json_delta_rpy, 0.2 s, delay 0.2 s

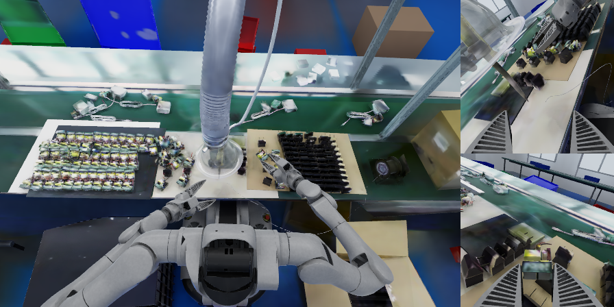R 530 -185 87, 77 47 -44, 60 -77 23, 43. L 335 93 118, 66 -59 -47, -75 -46 -47, 86. Camera -191 9 1245, 54 -1 -84, 1 -100 2

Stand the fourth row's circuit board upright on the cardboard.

{"right": {"position": {"x": 19.4, "y": -8.3, "z": -2.2}, "rotation": {"roll": 1.8, "pitch": 3.3, "yaw": -7.6}, "grip": 0.31}, "left": {"position": {"x": 1.5, "y": 13.9, "z": 2.2}, "rotation": {"roll": -2.5, "pitch": 3.3, "yaw": 3.5}, "grip": 0.73}}
